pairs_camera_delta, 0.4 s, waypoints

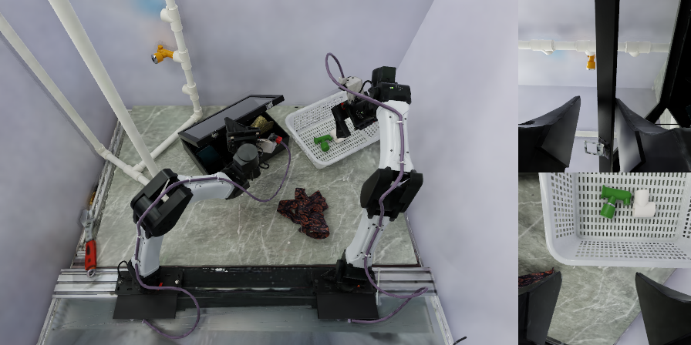R 296 -147 944, -29 4 96, 85 -46 27, 86. L -95 -154 930, -19 -86 47, -7 49 87, 40. Camera 969, 2 -50 -86

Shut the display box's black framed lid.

R: position x=-1 y=+2 z=-14 rotation rx=+0.5 ry=-0.9 rz=+0.2 grip=+1 | L: position x=+12 y=+56 z=+32 rotation rx=-7.3 ry=+5.2 rz=+2.1 grip=+1
